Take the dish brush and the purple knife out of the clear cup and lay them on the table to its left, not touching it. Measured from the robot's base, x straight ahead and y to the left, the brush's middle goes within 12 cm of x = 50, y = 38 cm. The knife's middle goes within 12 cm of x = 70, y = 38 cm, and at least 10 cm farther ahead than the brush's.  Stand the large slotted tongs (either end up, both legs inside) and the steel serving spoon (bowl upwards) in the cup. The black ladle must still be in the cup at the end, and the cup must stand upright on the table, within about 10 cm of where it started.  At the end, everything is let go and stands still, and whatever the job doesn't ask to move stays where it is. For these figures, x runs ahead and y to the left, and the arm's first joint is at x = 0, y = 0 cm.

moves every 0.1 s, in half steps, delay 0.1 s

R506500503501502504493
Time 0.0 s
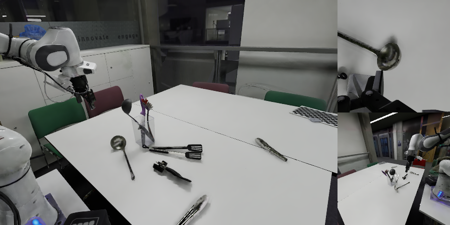C525 R400582448496597523417484554088e354494326

R511500507501504506493
R522502511500508514495
R531502518501512520500
R544502529502518528500
R553500537502520532500
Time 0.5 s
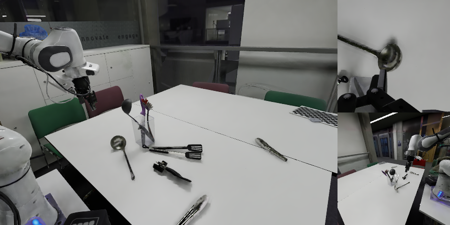C525 R403582448491597524422478558081e357493329

R566500546501524538500
R573500551502524544500
R580500554502526548500
R584502556502526550500
R586502557502526550500
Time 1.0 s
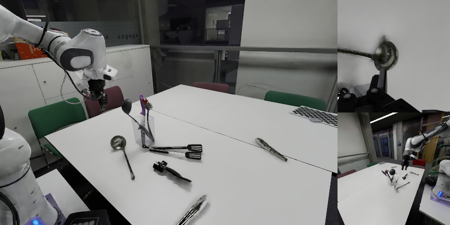C525 R413583454475592529439461569081e366489339

R586502557502526548500
R586502559502526548500
R586502559502524548500
R586504559502524548500
R588506559502526548500
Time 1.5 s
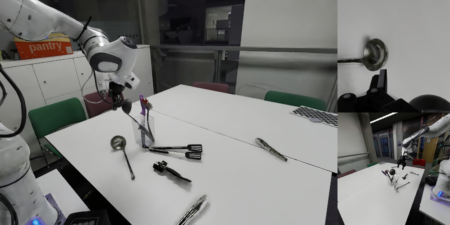C525 R428584462453580538471446579081e381487357

R591510561502526548500
R591514561502526548500
R591518563500526548500
R593522563498528549500
R593526565496528549500
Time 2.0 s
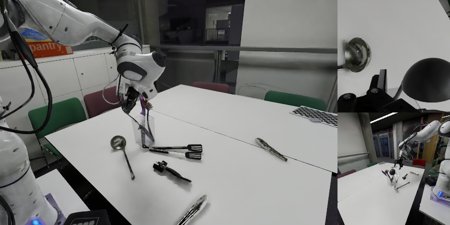C525 R442587470440564549502440580081e395492374

R593530565494528549500
R569520552497520537500
R571522549497520537500
R573520553495522539500
R558508543496516531500
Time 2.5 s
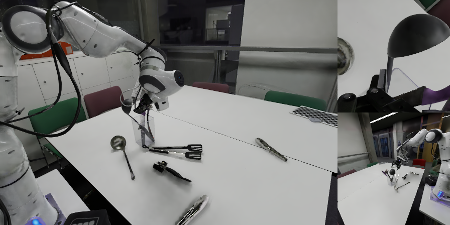C525 R454594479435550557528446579081e409501386

R566514544496518535500
R566516546497520537500
R560510541498518533500
R557512539498516531500
R551510536500514528500
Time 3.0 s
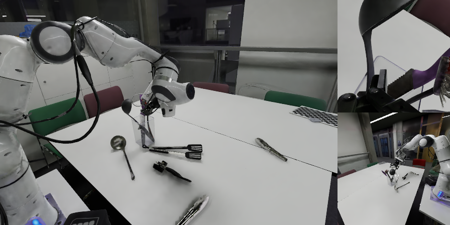C525 R463598484434539564546454576081e418510392

R547506536500512528500
R536500528501508520500
R533498524500508518500
R531494522500508518500
R529492522500508518500
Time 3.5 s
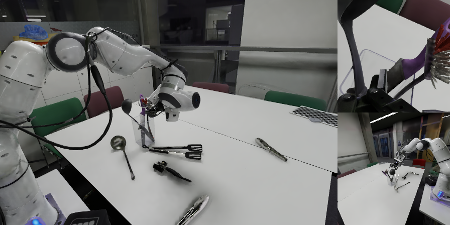C525 R469601488435533568555460573081e424516394

R529492520500506516500
R524492517502504514500
R524494517502504514500
R524494517502506514500
R524494515502506514500
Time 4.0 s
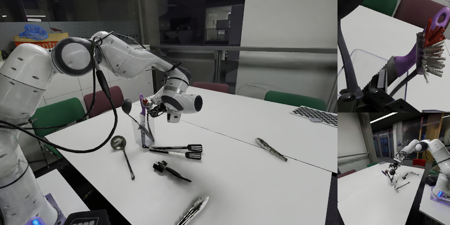C525 R471602490435530570560464571081e426519395

R520492512502504512500
R515488510501502510500
R513486508501502508500
R511484509503502506500
R511484509503502506500
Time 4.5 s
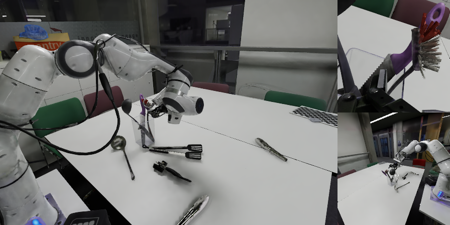C525 R473602491435528571562465571081e427521395

R509488505
R506494503
hold
hold
hold
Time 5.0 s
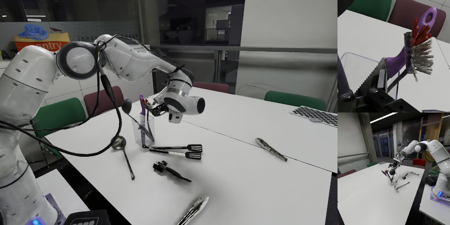C525 R474601491435526571563466570081e428521395

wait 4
R491502509
R482506518
R468512536
R458518550
R453524557498504498500
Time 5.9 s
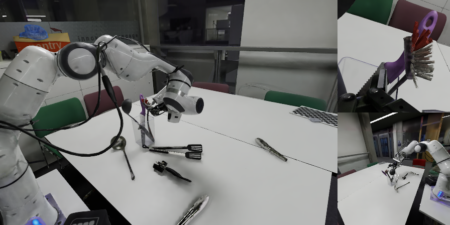C525 R471601495434525571563466570081e428522396

R454528552496506499500
R459526542496506497500
R475520523496506497500
R482516516498504496500
R485514512
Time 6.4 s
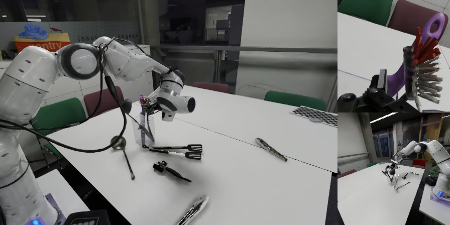C525 R464604504434525571563466570081e425522399

R485516512
R484518514498504498500
R484518514498504496500
R482518514498504496500
R483518512498504496500
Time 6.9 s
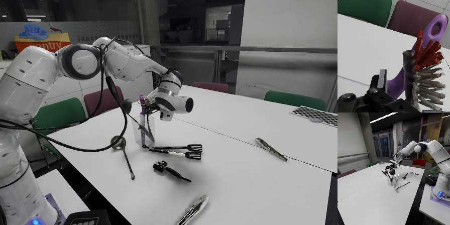C525 R462604506434524571563466570081e425522400

R485516510498504496500
R489516506498504496500
R492514503498504496500
R494512501498504496500
R496512501498504496500
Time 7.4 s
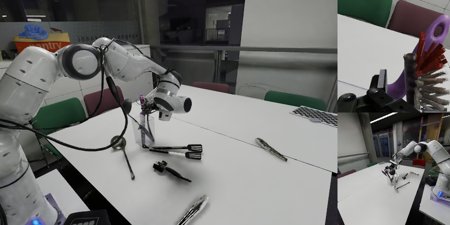C525 R461605508434524571563467570081e424523401

R496512499498504496500
R496512499498504496500
R494510499
R494504499
R496498497
R498494496
